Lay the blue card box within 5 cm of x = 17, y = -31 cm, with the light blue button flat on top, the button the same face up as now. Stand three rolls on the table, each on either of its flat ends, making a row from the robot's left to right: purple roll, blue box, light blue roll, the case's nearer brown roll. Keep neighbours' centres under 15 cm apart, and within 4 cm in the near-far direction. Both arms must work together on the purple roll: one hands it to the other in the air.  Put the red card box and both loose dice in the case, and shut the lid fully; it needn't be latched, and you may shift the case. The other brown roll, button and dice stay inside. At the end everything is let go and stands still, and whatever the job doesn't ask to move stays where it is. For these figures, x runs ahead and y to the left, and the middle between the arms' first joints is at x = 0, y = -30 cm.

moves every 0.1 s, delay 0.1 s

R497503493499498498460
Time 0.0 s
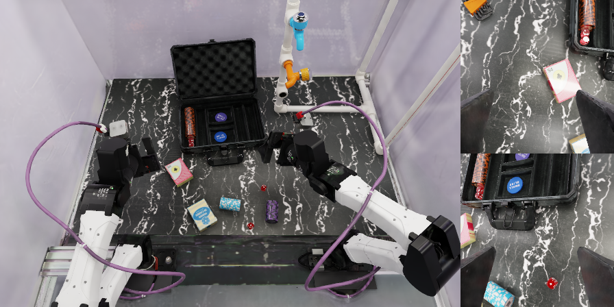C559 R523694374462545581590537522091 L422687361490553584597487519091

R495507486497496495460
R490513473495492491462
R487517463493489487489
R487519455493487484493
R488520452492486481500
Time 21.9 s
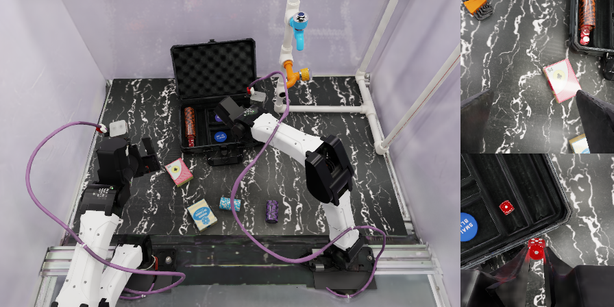C559 R506710401523572566596497471016 L422687361490553584597487519091

R487493537503494502490
R488501535503494501490
R485506536504493501490
R481511542505492502490
R485508533504493502490
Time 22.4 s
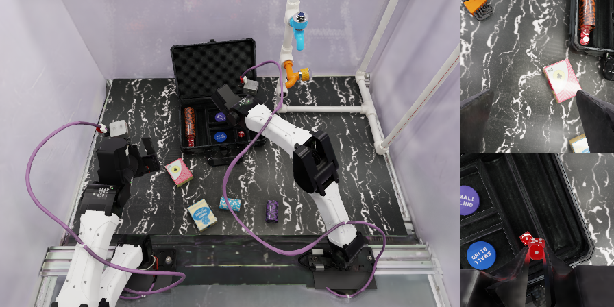C559 R502713415521569569597496474016 L422687361490553584597487519091

R489511525505495502490
R490510518507496503490
R488510517508496504490
R491515514507497503490
R492512513507497502490
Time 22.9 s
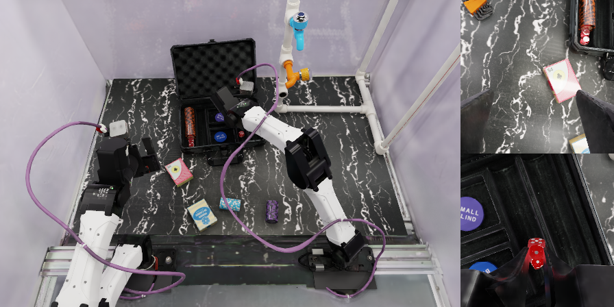C559 R501721420520568571597496477016 L422687361490553584597487519091

R493509512507498502490
R494507510506498502490
R495506509506499501490
R496506508505499501490
R497506507505499501490
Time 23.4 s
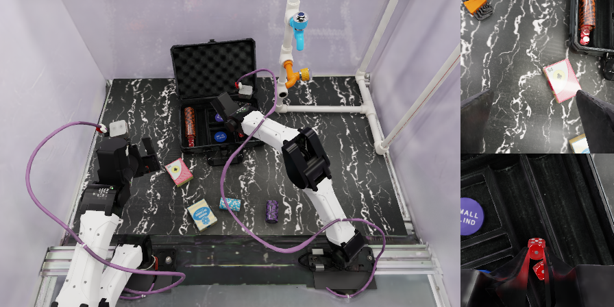C559 R500726421518566573597498478016 L422687361490553584597487519091

R498507507505499500490
R498504506505499500490
R498500507505499500490
R498497507504499501490
R498496506504499501490
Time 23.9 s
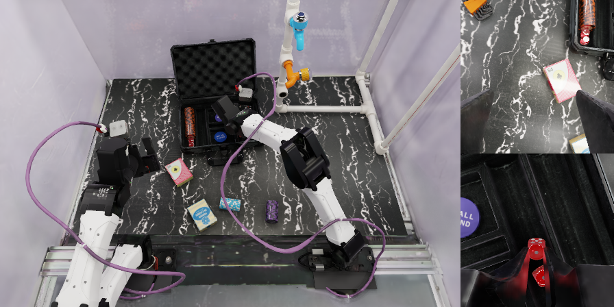C559 R500728422518565574597498478016 L422687361490553584597487519091

R498497505503499500490
R498497505503499500490
R499496504
R499497503
R499499501
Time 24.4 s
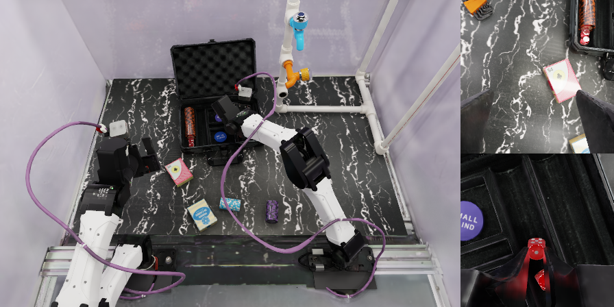C559 R499728423517563575598499479016 L422687361490553584597487519091

hold
hold
hold
hold
R501500500500500500514
R501500500500500500514
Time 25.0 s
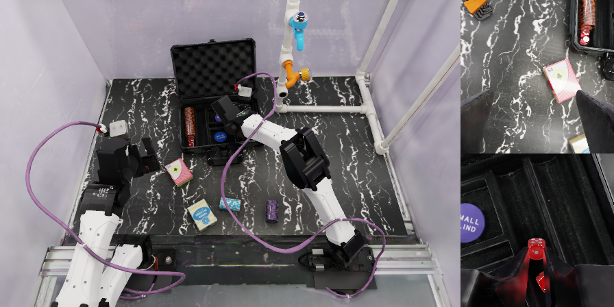C559 R499728423517563576598499479017 L422687361490553584597487519091

R500500500500500500513
hold
R499498500
R500498500
R500498501
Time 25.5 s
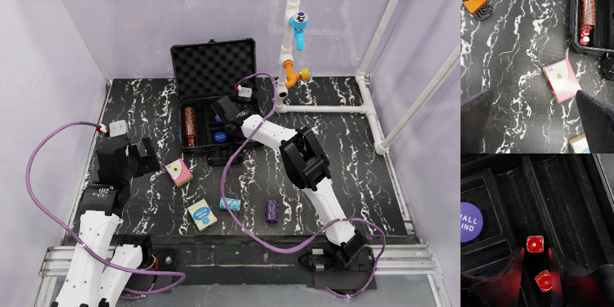C559 R499728423518563576598498479029 L422687361490553584597487519091

R500488500
R500477500
R501459495500500501536
R502441490499500501536
R509446467493499502526
R515452445488498504500
R520467426484497506500
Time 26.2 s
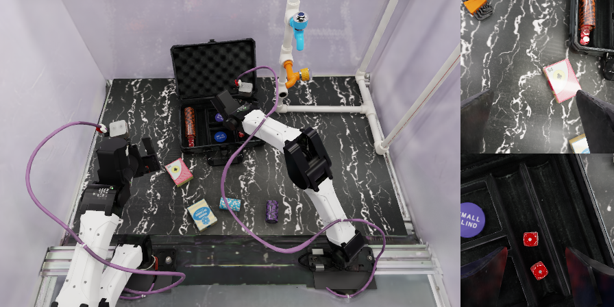C559 R502718419519566573598496479065 L422687361490553584597487519091

R518483416480497506500
R516496414478497507500
R515503414477497507500
R517505412477497507500
R517501412477497507500
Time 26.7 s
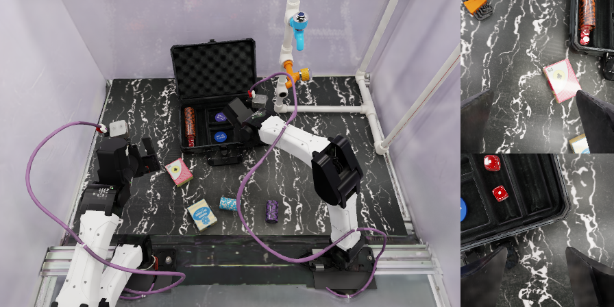C559 R512715390514580558598495483065 L422687361490553584597487519091

R516497413477498507500
R517497413477498507500
R519500411476498507500
R521502409475498506500
R519503413476499505500
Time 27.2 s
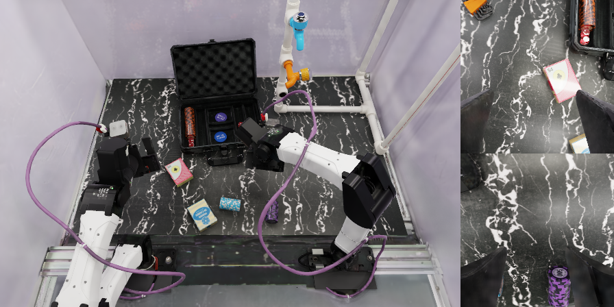C559 R520714361507592539599497488065 L422687361490553584597487519091

R517504417476499505500
R513513437481500504500
R510521454485501502500
R505517472490502501500
R499509482493501502500
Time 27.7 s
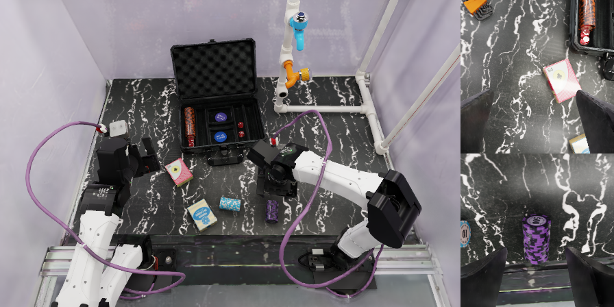C559 R526719342506597523599496490065 L422687361490553584597487519091

R494501489496501504500
R495500491496501504500
R496500490496501503500
R497500489495501502500
R498499491496501502500
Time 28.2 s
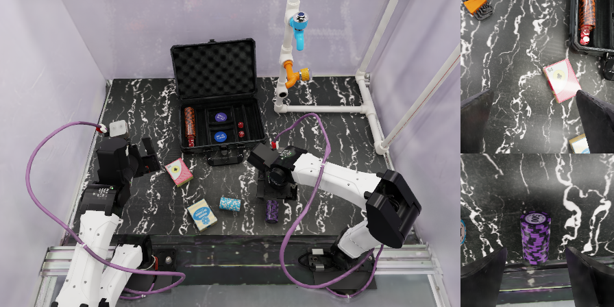C559 R525720341504597522599499490065 L422687361490553584597487519091

R500499493497501501500
R502499495
R503499496
R504499497
R503500498
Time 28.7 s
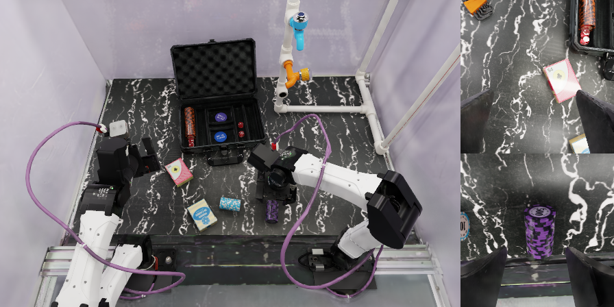C559 R524720340502598520599500488065 L422687361490553584597487519091

R502500499
hold
hold
hold
hold
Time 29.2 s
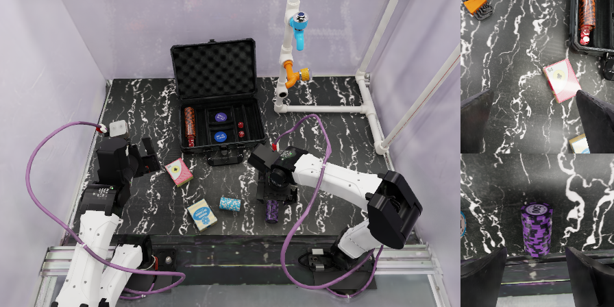C559 R525720339503598519599499489065 L422687361490553584597487519091

R500508501
R500516502
R500523502
R496524505
R494523508
R492521509502500502500
R493516508
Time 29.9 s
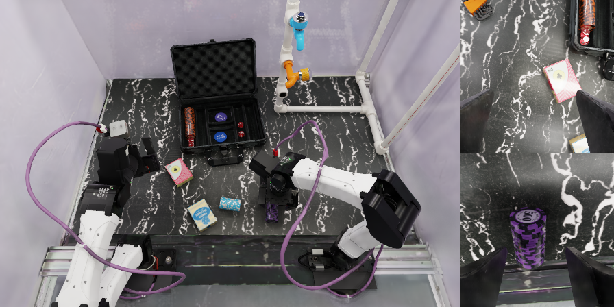C559 R526727338505598518599497489065 L422687361490553584597487519091

R493513508
R494513508
R495514507
R496515506
R496515506
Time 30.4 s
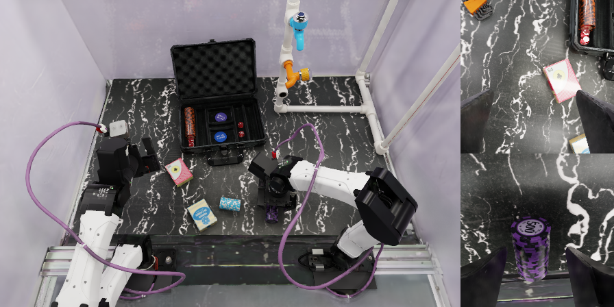C559 R526731338504598518599498489065 L422687361490553584597487519091

R496511507
R495509507
R496506506
R496505506
R497505505
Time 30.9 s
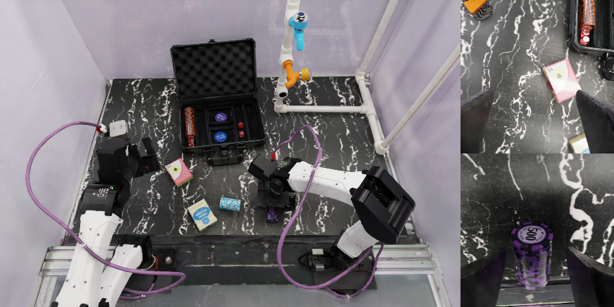C559 R525732338503598519599499489065 L422687361490553584597487519091

R497505505
R498504505
R499503503
R499501502
hold
